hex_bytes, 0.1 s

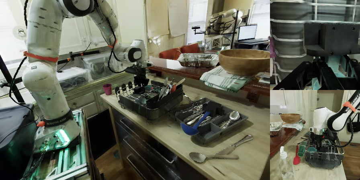R 9 426 908, -3 100 -2, -69 0 73, 30. Camera 515, -4 43 90, 99 10 0

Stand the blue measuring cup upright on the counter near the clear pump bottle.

805801803800800800FEB
